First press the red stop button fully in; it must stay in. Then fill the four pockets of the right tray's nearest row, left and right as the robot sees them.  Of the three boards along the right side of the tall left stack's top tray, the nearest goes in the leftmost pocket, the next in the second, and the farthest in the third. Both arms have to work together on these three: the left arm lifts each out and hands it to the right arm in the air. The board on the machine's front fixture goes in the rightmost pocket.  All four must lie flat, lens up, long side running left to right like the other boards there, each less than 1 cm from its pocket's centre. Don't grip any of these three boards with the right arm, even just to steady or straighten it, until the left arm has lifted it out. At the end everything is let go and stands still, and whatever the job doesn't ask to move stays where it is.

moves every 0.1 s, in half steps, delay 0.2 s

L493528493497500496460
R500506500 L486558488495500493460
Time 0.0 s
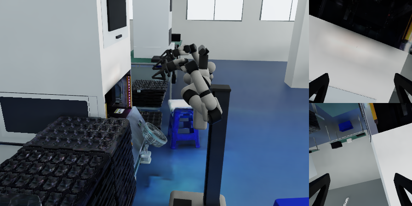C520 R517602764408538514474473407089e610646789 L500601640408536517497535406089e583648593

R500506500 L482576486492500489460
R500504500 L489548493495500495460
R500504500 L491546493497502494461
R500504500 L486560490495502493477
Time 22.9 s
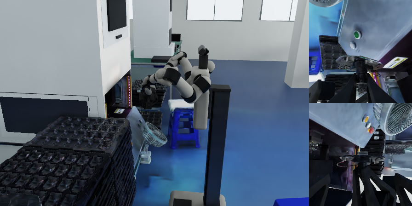C520 R486674703461550423591507459089e557606791 L485675701477587544404485478013e527598612

R493516495
R491508495
R489510495500504500500
R491512491e477486481
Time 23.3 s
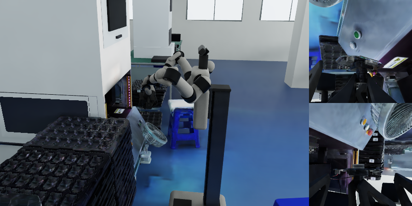C520 R486677700462551422591505459089e552604788 L485675701477587544404485478013e527598612

R492512489e475484479
R495518495
R494506499
R494504503
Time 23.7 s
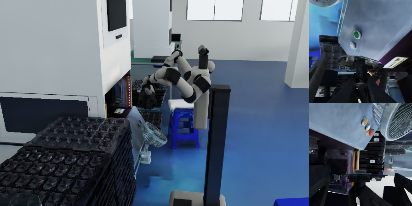C520 R485678698462550422591506459089e549603786 L485675701477587544404485478013e527598612

R498504500498502500463
R498502500498502500463
R496504503500504500476
R498504502500504498484
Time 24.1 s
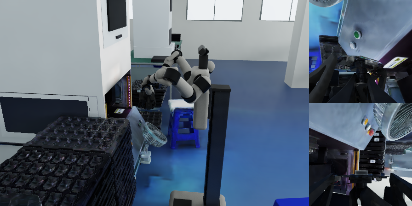C520 R484678698461550422591506459069e548603785 L485675701477587544404486478013e527598612

R498504502500502498484
R498502502500502500484
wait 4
L500500500500500500514
L500500500500500500514
L500500500500500500513
hold
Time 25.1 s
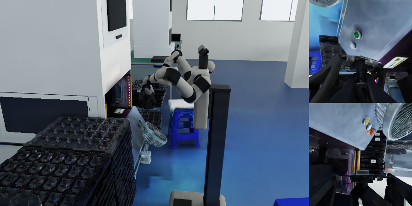C520 R484678698460550423590507458069e548603785 L485675701477587544404485478025e527598612

hold
hold
hold
R503504508 L503480481500498500515
R504506516 L509458462500498498515
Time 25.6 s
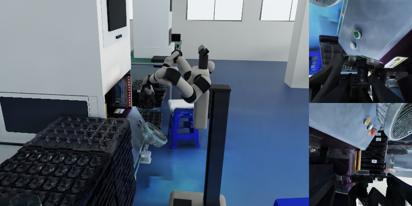C520 R484678698460550423590507458069e549603785 L485675701477587544404485478026e528598611

R506514527500506498490 L500450443500490500524
R507516533500510500490 L489456437502482502517
R507516533500510498490e513494508 L489468439502480500510
R507520535502514498490e514492510 L487472439504476499500e542544454
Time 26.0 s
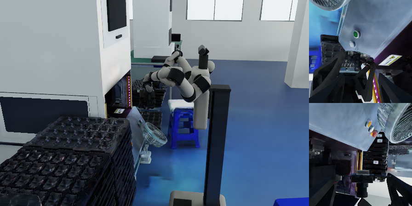C520 R484681703458550424589505454069e551603787 L486667692475587543405486473054e534599604

R506520542502518500490 L484474434504474501500e544554453
R509516537502516502490 L482478434506472501500
R507522546502520500490 L480480432504470499500
R506520544502520500490 L480476430504470499500
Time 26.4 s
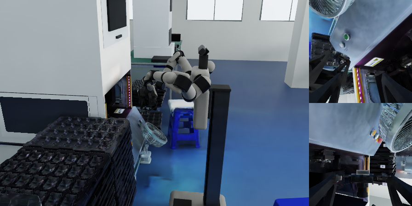C520 R487687712451553431582502443069e556605791 L483661678467585540412487455055e543607595

R506520544500518500490 L480476434504472501500
R506518542500518500490 L480476432504472501500
R507520546502520500490e529508516 L478472428504470501500
R506520542502518500490e526506512 L478472430504470501500
